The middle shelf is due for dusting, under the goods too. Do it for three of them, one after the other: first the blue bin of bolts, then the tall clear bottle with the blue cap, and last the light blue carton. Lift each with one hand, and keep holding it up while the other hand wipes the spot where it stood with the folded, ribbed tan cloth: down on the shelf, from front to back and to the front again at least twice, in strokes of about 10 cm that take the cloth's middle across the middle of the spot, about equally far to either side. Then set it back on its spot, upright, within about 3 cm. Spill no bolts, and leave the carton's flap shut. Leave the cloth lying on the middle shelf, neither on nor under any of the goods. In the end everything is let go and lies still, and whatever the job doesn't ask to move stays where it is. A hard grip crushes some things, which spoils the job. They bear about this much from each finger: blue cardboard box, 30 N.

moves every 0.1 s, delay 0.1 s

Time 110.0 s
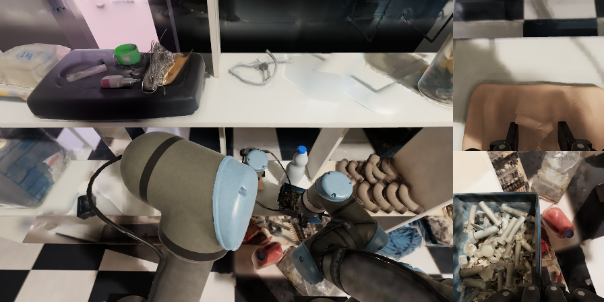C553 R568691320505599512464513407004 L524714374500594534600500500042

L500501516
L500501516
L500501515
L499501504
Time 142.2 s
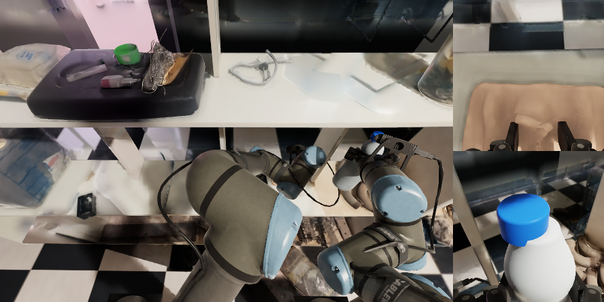C553 R611631347543553573586500449057 L572714375500594534600500499042

L499501481
L499501481
L500501481
L500501481
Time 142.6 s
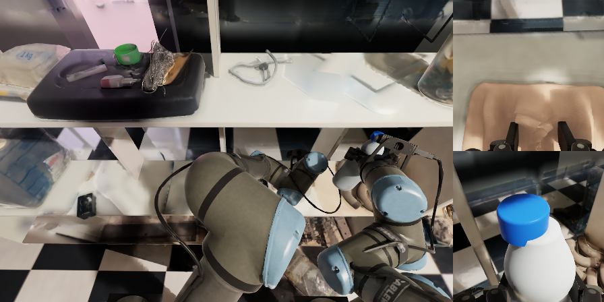C553 R611631347543553573586500449057 L572714369500594534600500499042

L500501482
L499501482
L499501482
L499501481
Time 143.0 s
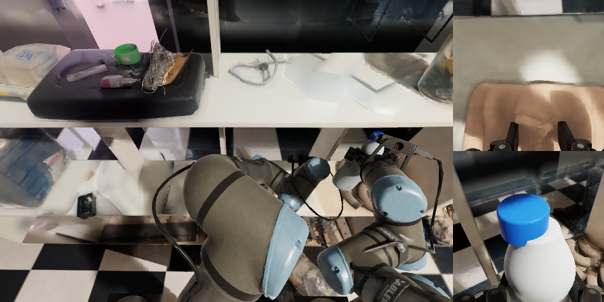C553 R611631347543553573586500449057 L572714363500594534600500499042

L500501481
L500501481
L500501482
L499501494
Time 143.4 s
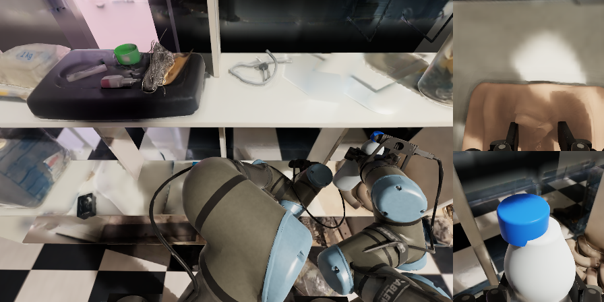C553 R611631347543553573586500449057 L572714357500594534600500499042

L499501506
L500501515
L500501516
L500501516
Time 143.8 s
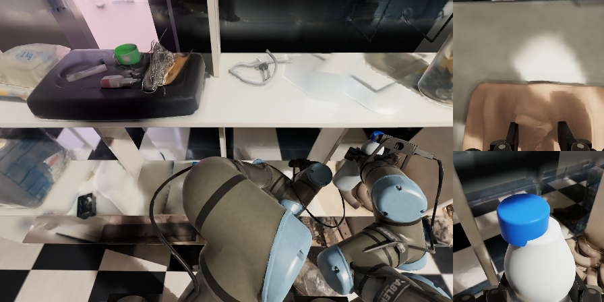C553 R611631347543553573586500449057 L572714360500594534600500499042

L499501515
L499501515
L499501515
L500501516
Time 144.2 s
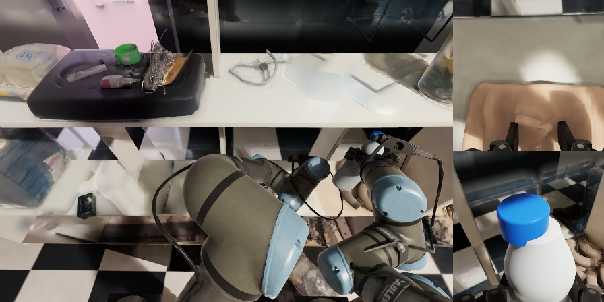C553 R611631347543553573586500449057 L572714366500594534600500499042

L500501516
L500501516
L499501515
L500501515
